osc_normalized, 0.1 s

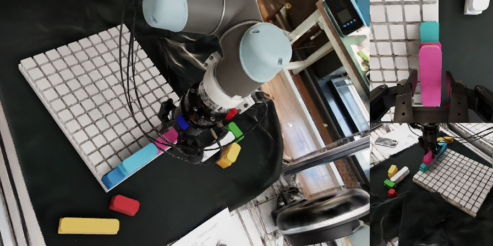R 631 -32 108, 0 -1 -100, 97 25 0, 46. Camera 775 -386 768, -21 52 -83, 40 82 41

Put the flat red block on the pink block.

[0.081, -0.086, 0.087, -0.001, -0.001, -0.162, -0.06]
